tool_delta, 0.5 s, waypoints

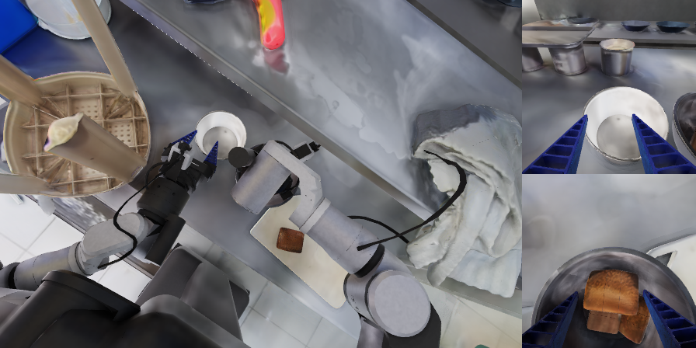R 172 693 136, 35 90 27, 53 5 -85, 86. L -27 639 200, 43 26 87, 90 0 -44, 58. Camera 760, 18 97 17, 98 -18 0

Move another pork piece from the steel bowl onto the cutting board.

R493503520499494502491 L500500500500500500501
